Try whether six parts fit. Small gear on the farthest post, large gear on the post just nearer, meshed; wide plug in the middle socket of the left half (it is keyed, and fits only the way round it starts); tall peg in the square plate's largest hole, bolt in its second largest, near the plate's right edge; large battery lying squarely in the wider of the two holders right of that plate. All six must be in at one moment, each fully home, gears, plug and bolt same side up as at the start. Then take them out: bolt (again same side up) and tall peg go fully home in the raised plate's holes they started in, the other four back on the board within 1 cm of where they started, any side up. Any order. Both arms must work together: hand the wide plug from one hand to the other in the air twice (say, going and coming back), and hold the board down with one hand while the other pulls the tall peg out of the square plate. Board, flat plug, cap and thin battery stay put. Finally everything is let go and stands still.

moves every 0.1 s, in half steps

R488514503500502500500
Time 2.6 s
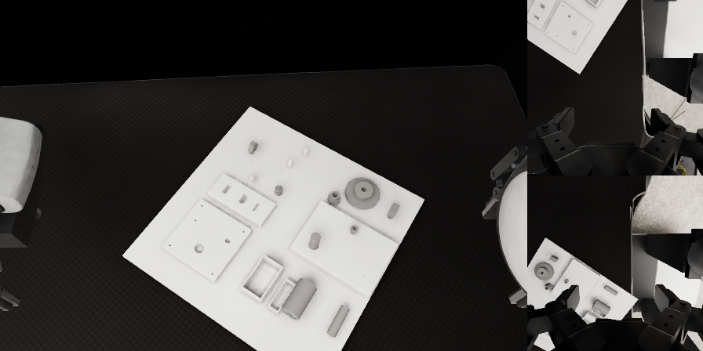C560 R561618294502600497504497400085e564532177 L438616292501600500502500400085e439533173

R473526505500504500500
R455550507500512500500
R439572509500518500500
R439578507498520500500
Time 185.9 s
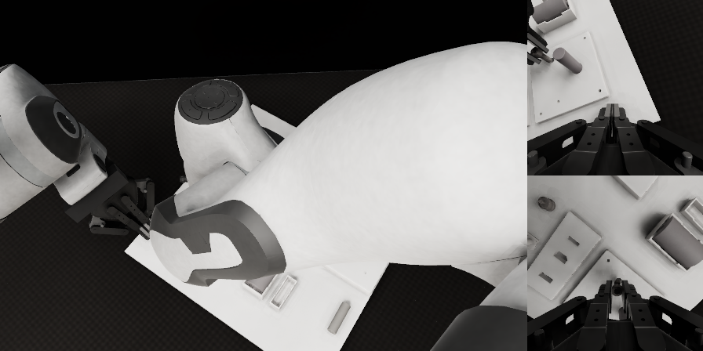C560 R485682330499600501510501401012e538543258 L452688330547584473423525441001e429547267

R566448499498504500490 L502522504
R595456496498506498490 L502522504
R603464495496508498490 L502522504
R607470494498508498490 L502522504
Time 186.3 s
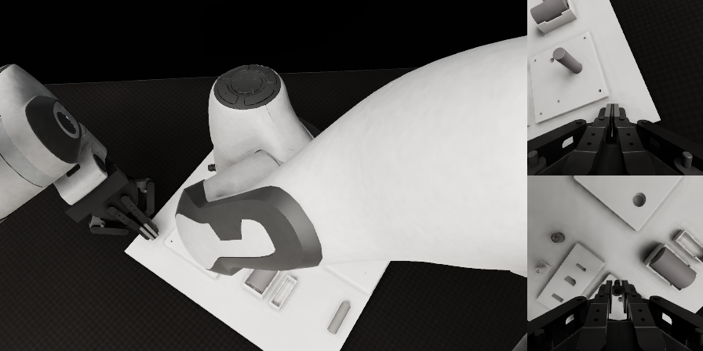C560 R496678332499600501507501400012e542540255 L452688330547584473423525441001e429547267

R603472493498508498490 L502522504
R601474493498508500490 L502522504
R573478494 L502522504
R573480494500506500490 L502522504
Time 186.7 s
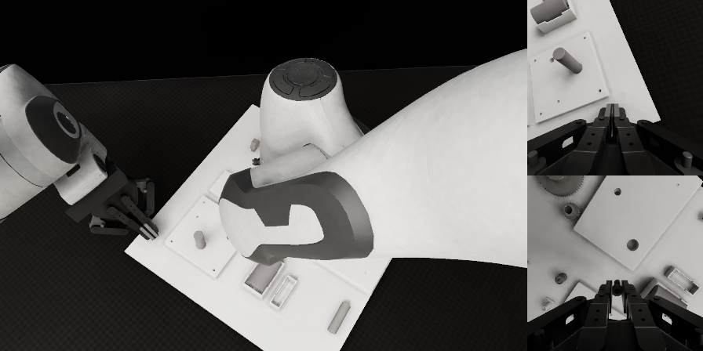C560 R510677332500600500503500400012e547537253 L452688330547584473423525441001e429547267

R577482496500506500490 L502522504
R589484498500506500490 L502522504
R571482498 L502522504
R571484498502506500490 L502522504
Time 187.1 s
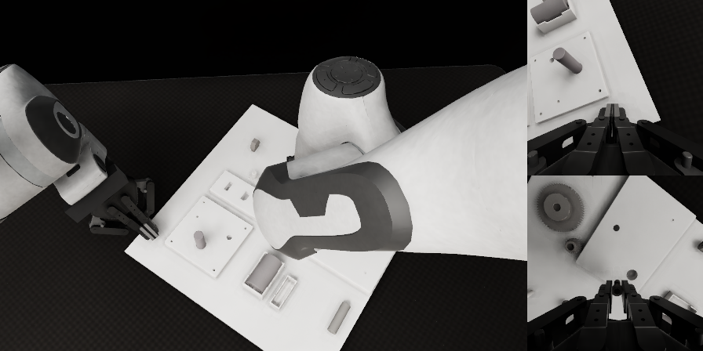C560 R521677332500600500500500400012e551536252 L452688330547584473423525441001e429547267

R565486497502506500490 L502522504
R563488495 L502522504
R559488494500504502490 L502522504
R549486495 L502522504
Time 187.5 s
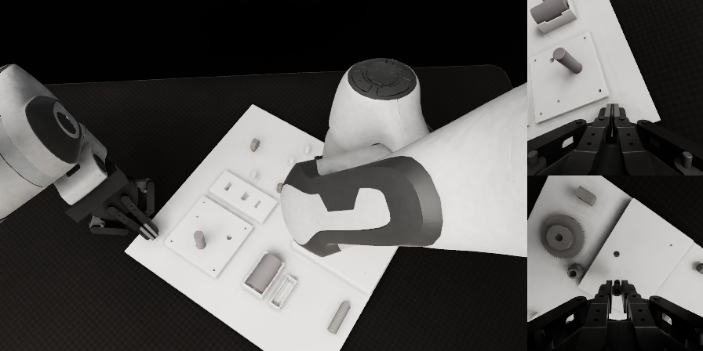C560 R530678333500600500498500400012e553535251 L452688330547584473423525441001e429547267

R539488496 L502522504
R528490497 L502522504
R523492496 L502522504
R521492496500502500490 L502522504
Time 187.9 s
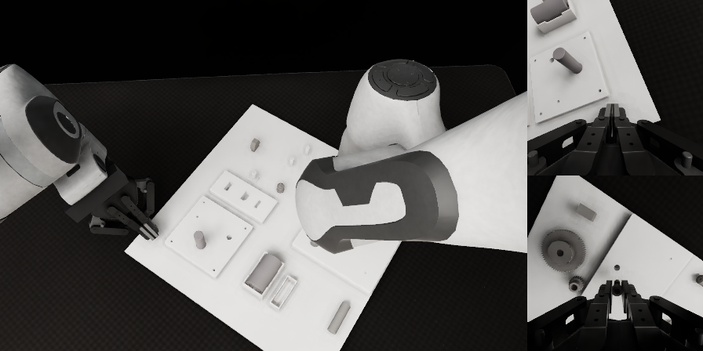C560 R535678333500600500497500400012e554535251 L452688330547584473423525441001e429547267

R522494498 L502522504
R522494498 L502522504
R522494498 L502522504
R516494500 L502522504
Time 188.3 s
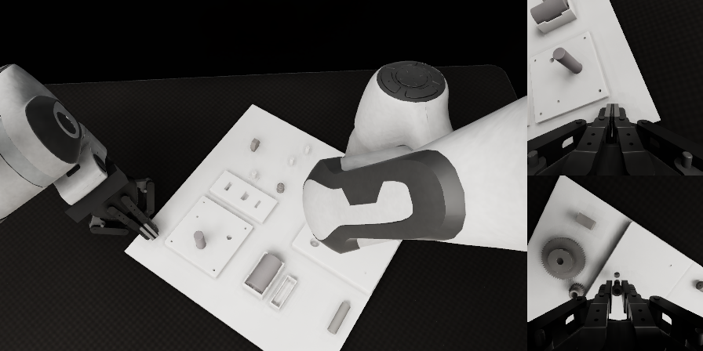C560 R537679333500600500496500400012e555535252 L452688330547584473423525441001e429547267

R510494499 L502522504
R506492499 L500522504
R504492498 L502522504
R504492498 L502522504
R504492500 L502522504
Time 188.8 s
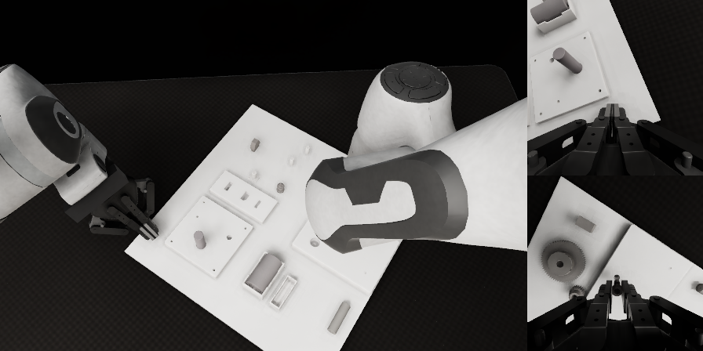C560 R538679333500600500496500400012e555535252 L452688330547584473423525441001e429547267

R504492500 L502522504
R502492498 L502522504
R498492498 L502522504
R496492498 L502522504
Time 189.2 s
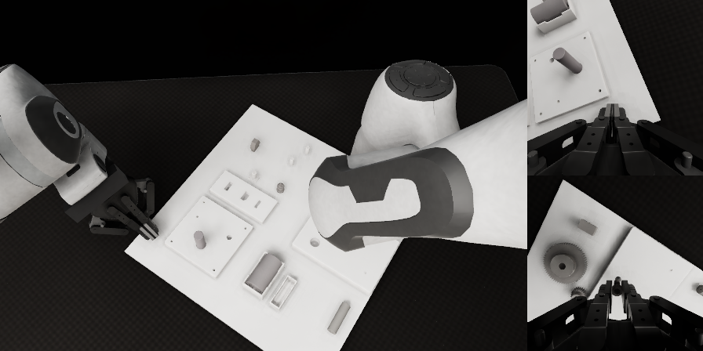C560 R539678333500600500496500400012e556535251 L452688330547584473423525441001e429547267

R496494496 L502522504
R498498496 L502522504
R500500496 L502522504
R502502496 L502522504
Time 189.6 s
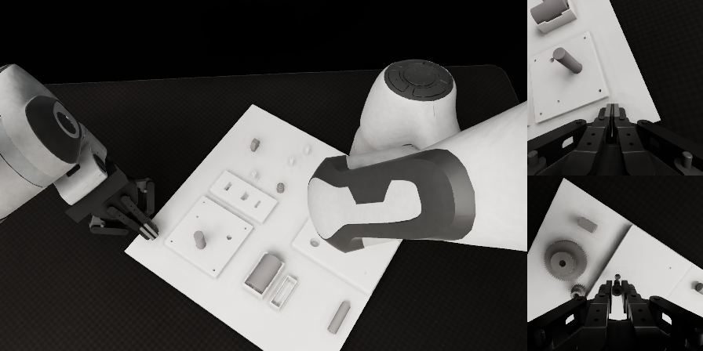C560 R538678333500600500497500400012e556534251 L452688330547584473423525441001e429547267

L502522504
L502522504
L502522504
L502522504
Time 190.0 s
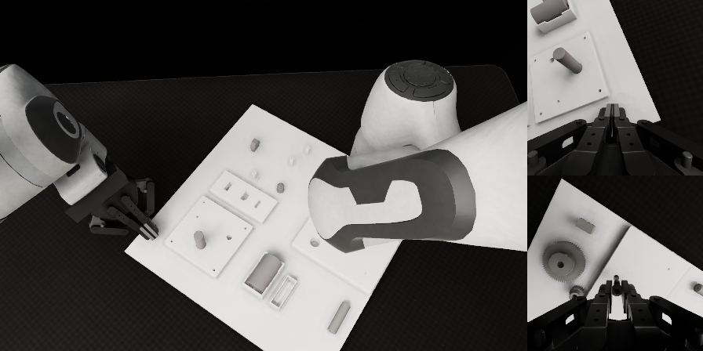C560 R538678332500600500496500400012e556534251 L452688330547584473423525441001e429547267

L502522504
R500508502 L502522504
R500514502 L502522504
R500518502 L502522504
R500524502 L502522504
R500528504 L502522504
R499530506 L502522504
R499532508 L502522504
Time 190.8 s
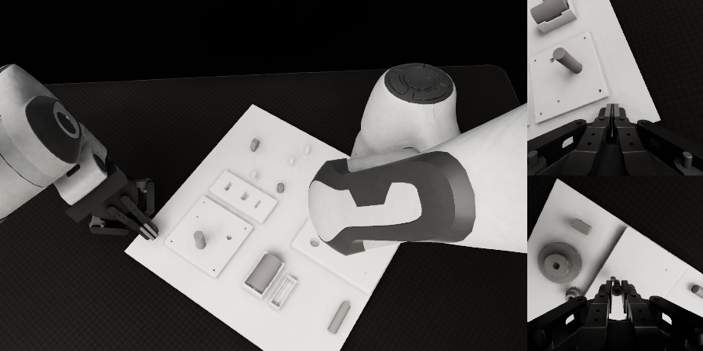C560 R539679331500600499496499400012e556535251 L452688330547584473423525441001e429547267

R499532510 L502522504
R499530512 L502522504
R498528514 L502522504
R498528514 L502522504
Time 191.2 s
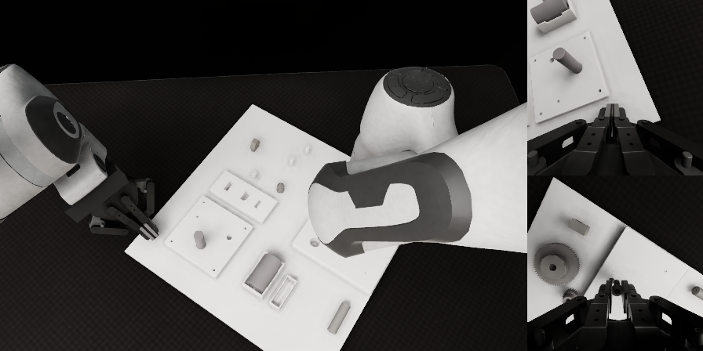C560 R539680331500600498496498400012e556535252 L452688330547584473423525441001e429547267

R498526514 L502522504
R498524514 L502522504
R498522514 L502522504
R498522514 L502522504
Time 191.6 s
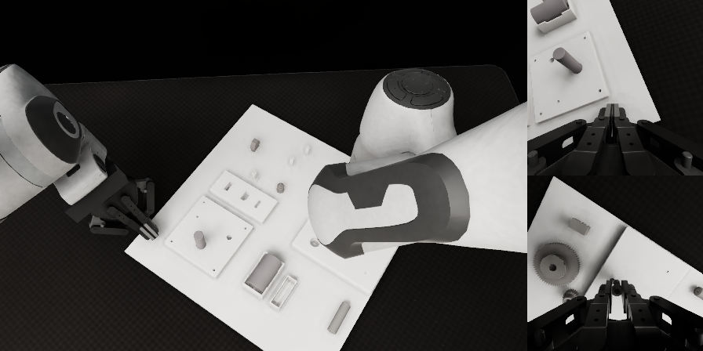C560 R539681331500600499496499400012e556535252 L452688330547584473423525441001e429547267

R499520512 L502522504
R499516510 L502522504
R499508510 L502522504
R499506508 L502522504
R499506508 L502522504
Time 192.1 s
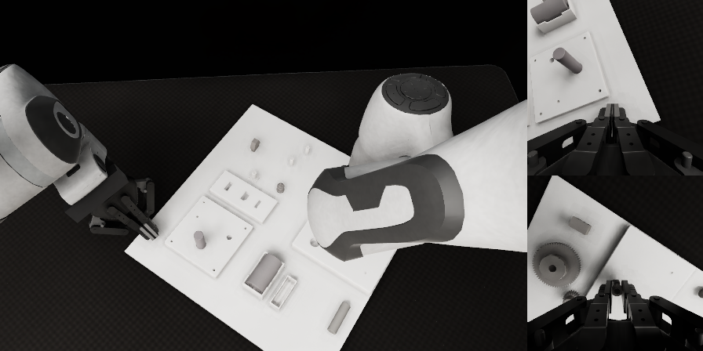C560 R538682332500600500496500400012e555536254 L452688330547584473423525441001e429547267

R499506508 L500522504
R499506506 L502522504
R499506506 L502522504
R499504506 L502522504
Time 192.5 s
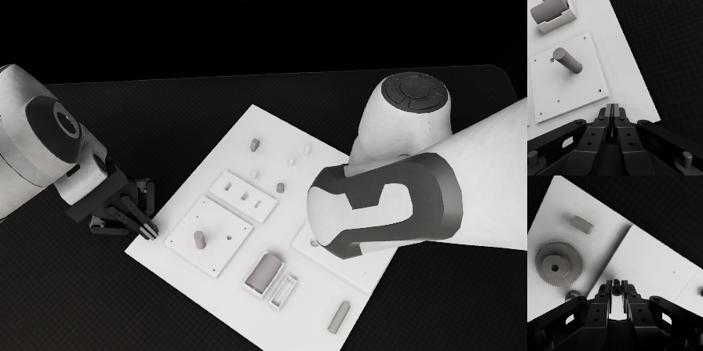C560 R538683332500600500496500400012e555536254 L452688330547584473423525441001e429547267

R499504506 L502522504
R499504506 L502522504
R499498506 L502522504
R499492508 L502522504
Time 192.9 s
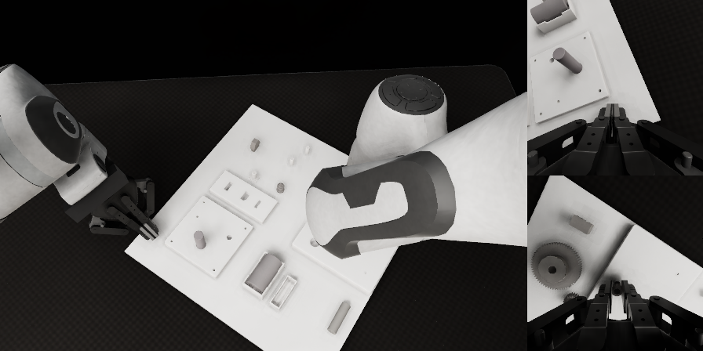C560 R538685333500600499496499400012e555538256 L452688330547584473423525441001e429547267

R499488510 L502522504
R499486510 L502522504
R499486510 L502522504
R499486510 L502522504
R499486510 L502522504
R499486510 L502522504
R499486510 L502522504
R499486510 L502522504
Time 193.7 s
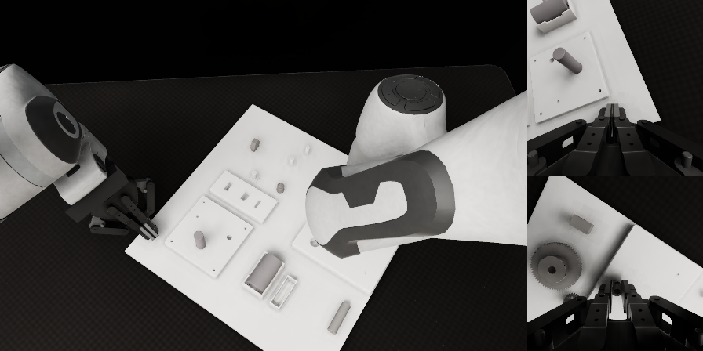C560 R538685333500600499497499400012e555538256 L452688330547584473423525441001e429547267

R499486510 L502522504
R499486510 L502522504
R499486510 L502522504
R499494506 L502522504
R500498504 L502522504
R500504502 L502522504
R500508500 L502522504
R500510500 L502522504
R500514500 L502522504
R500516500 L502522504
R500520500 L502522504
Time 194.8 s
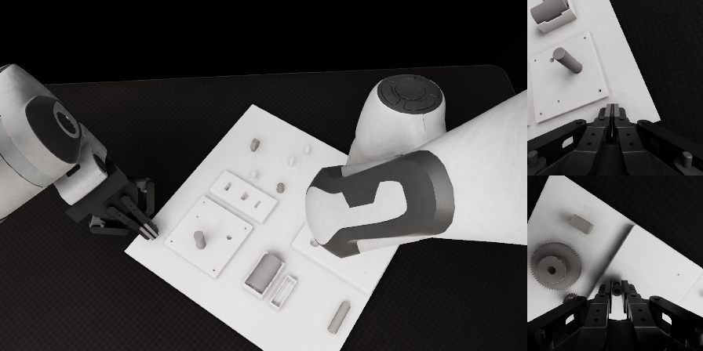C560 R538685333500600499497499400012e555538256 L452688330547584473423525441001e429547267

R500518500 L502522504
R500514500 L502522504
R500512500 L502522504
R500510500 L502522504
R500510500 L502522504
R500510500 L502522504
R500510500 L502522504
R500510500 L502522504
R500504500 L502522504
R500498500 L502522504
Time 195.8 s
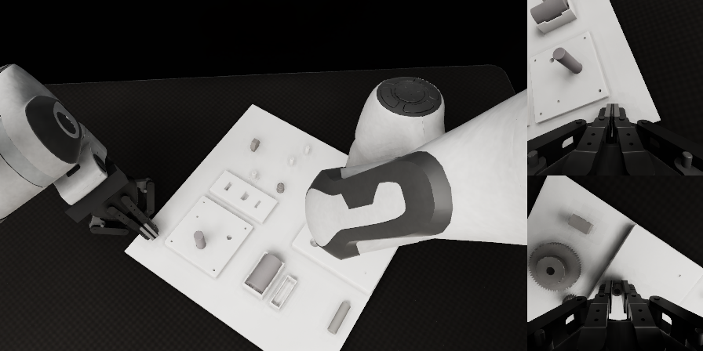C560 R538686333500600499497499400012e555538257 L452688330547584473423525441001e429547267

R500498500504502500521 L502522504
R500498500504502500521 L502522504
R500498500504502500521 L502522504
R503502494500502500510 L502522504
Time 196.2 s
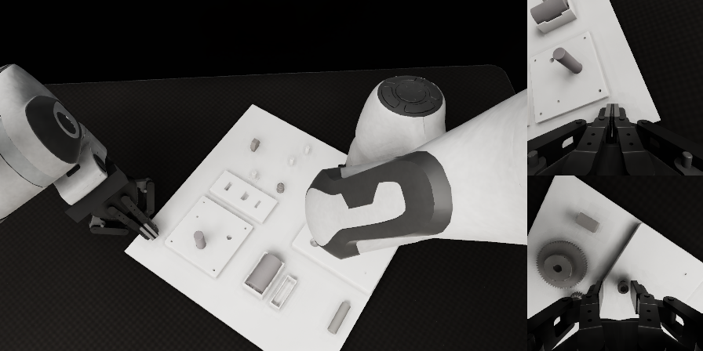C560 R538685334500600501497501400032e555538257 L452688330547584473423525441001e429547267

R504504486 L502522504
R504504486 L502522504
R504504486 L502522504
R504502486 L502522504
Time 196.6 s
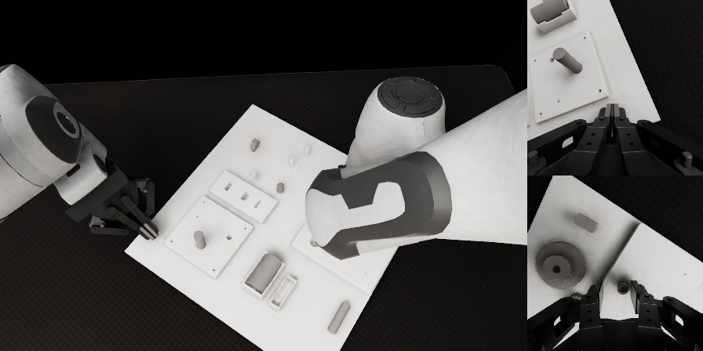C560 R538686334500600501496501400032e555538257 L452688330547584473423525441001e429547267

R503502488 L502522504
R501500492 L502522504
R501498494 L502522504
R500482498 L502522504
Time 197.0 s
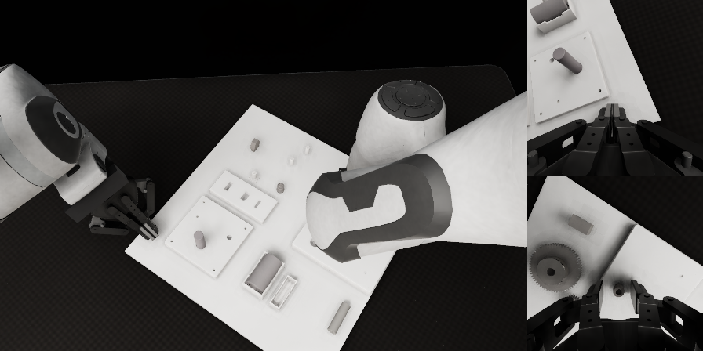C560 R538686333500600500496500400032e555538257 L452688330547584473423525441001e429547267

R500470498 L502522504
R500456498 L502522504
R500444498 L502522504
R494436497 L502522504
R490434497 L502522504
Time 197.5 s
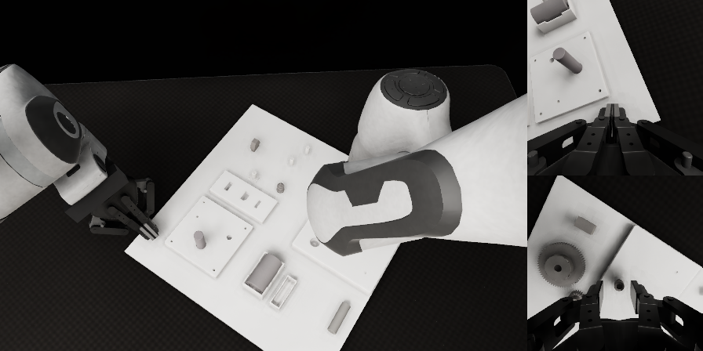C560 R538681333500600500496500400032e555536254 L452688330547584473423525441001e429547267

R461442492 L502522504
R431454486500504500500 L502522504
R427466486 L502522504
R415476485500504500506 L502522504
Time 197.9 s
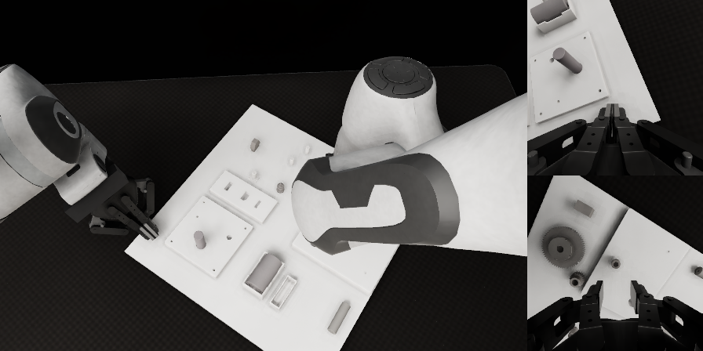C560 R531676332500600500494500400032e554534250 L452688330547584473423525441001e429547267

R411480486500504500506 L502522504
R405482489500506500505 L502522504
R428482496 L500522504
R424484498498504500508 L502522504
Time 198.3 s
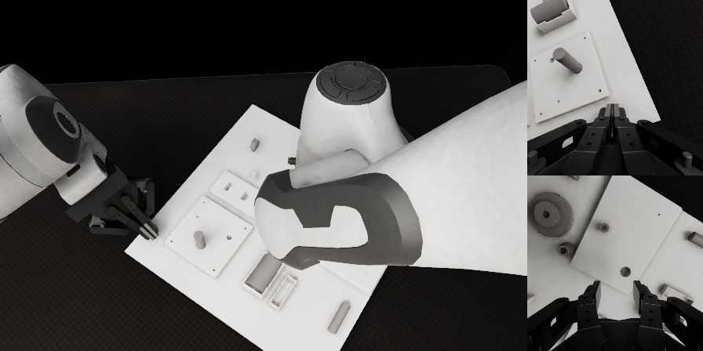C560 R519675330499600501490501400038e551534249 L452688330547584473423525441001e429547267

R422488499498504500508 L502522504
R408492498498506500507 L502522504
R426496500 L502522504
R418502499498504498508 L502522504
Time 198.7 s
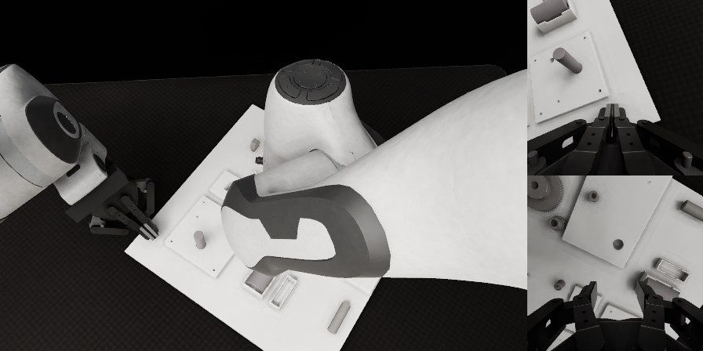C560 R508673328499600501487501401046e548535248 L452688330547584473423525441001e429547267

R415506501498504498508 L502522504
R403508501498506500507 L502522504
R421508503 L502522504
R417510503498504500500 L502522504
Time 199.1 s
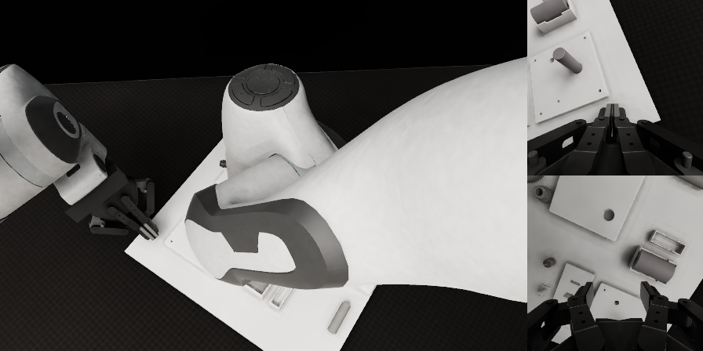C560 R497674327499600501484501401054e544536250 L452688330547584473423525441001e429547267

R413510502498506500500 L502522504
R401512501498506498500 L502522504
R419510503 L502522504
R417512501498502500500 L502522504
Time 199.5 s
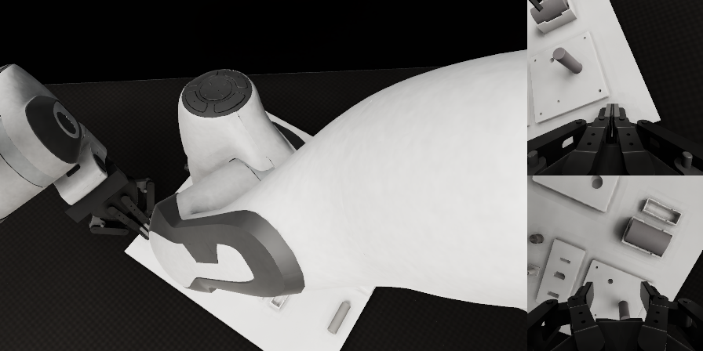C560 R486675326500600501481501402054e540538251 L452688330547584473423525441001e429547267

R423514504498502500500 L502522504
R427514504 L502522504
R435514503498502500500 L502522504
R447520504 L502522504
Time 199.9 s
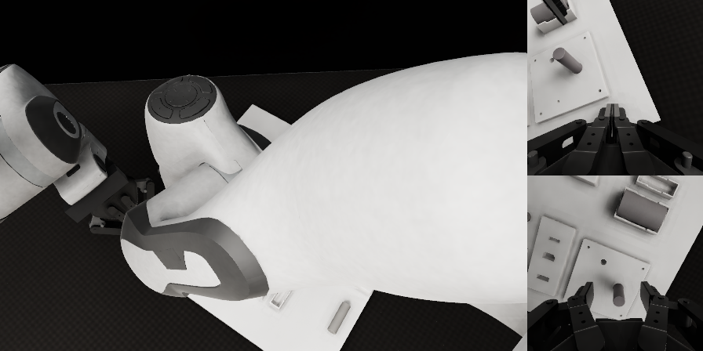C560 R478677325499600501479500402054e536541253 L452688330547584473423525441001e429547267

R459526506 L502522504
R469528507 L502522504
R473522507 L502522504
R477520508 L502522504
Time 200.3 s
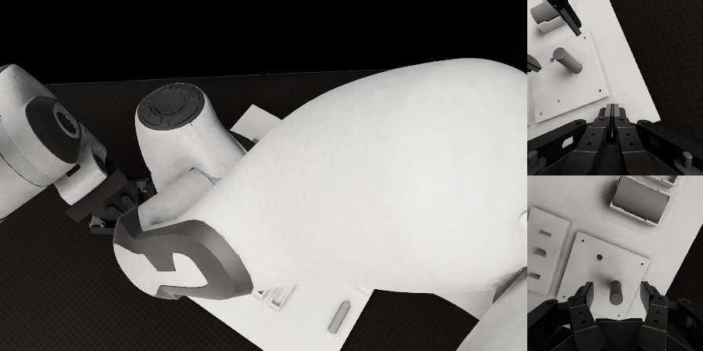C560 R476680325500600499479499402054e534543255 L452688330547584473423525441001e429547267

R477518508 L502522504
R479518508 L502522504
R479520508 L500522504
R479520508 L502522504
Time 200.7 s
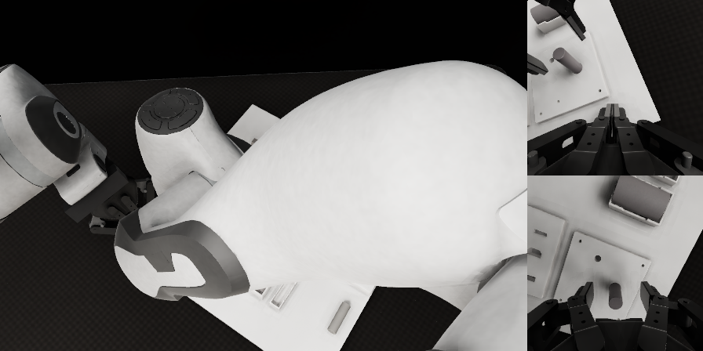C560 R476683325501600499479499402054e533545257 L452688330547584473423525441001e429547267

R479516510 L502522504
R479510510 L502522504
R479506510 L502522504
R479502510 L502522504
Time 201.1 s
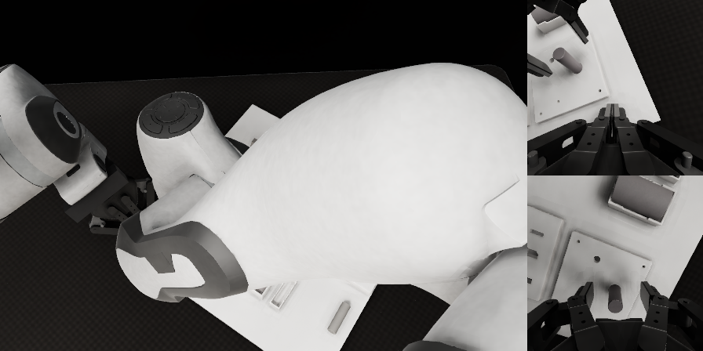C560 R475684325500600499479499402054e533545257 L452688330547584473423525441001e429547267

R481502510 L502522504
R483502508 L502522504
R487504505 L502522504
R494504503 L502522504
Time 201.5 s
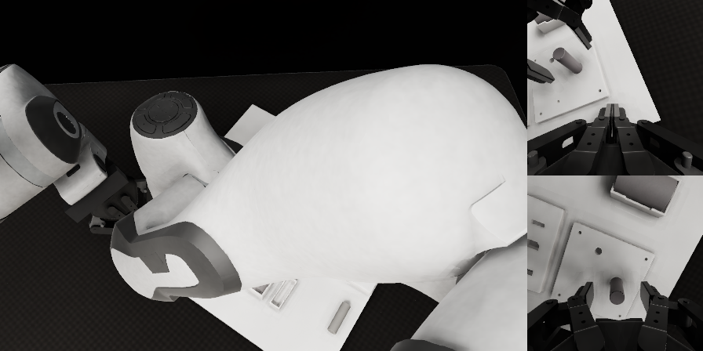C560 R473684326500600500479500402054e532546258 L452688330547584473423525441001e429547267

L502522504
L502522504
L502522504
R504496500 L502522504
R504496500 L502522504
R504496500 L502522504
R504496500 L500522504
R504496500 L502522504
R504496500 L502522504
R504496500 L502522504
R504496500 L502522504
R502496498 L502522504
R502496498 L502522504
R502496498 L502522504
L502522504
L502522504
L502522504
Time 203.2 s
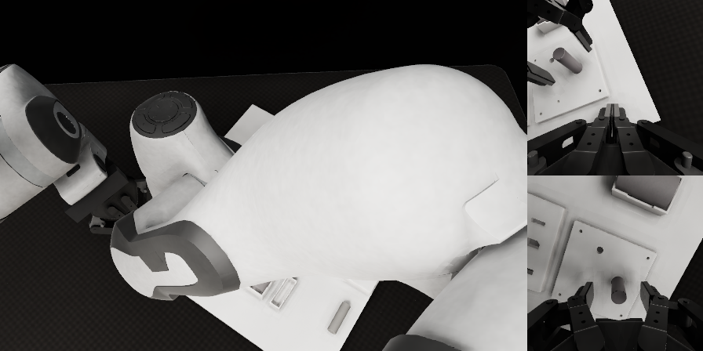C560 R473685326500600500479500402054e532547258 L452688330547584473423525441001e429547267

L502522504
L502522504
R502500496 L502522504
R502502496500500498460 L502522504
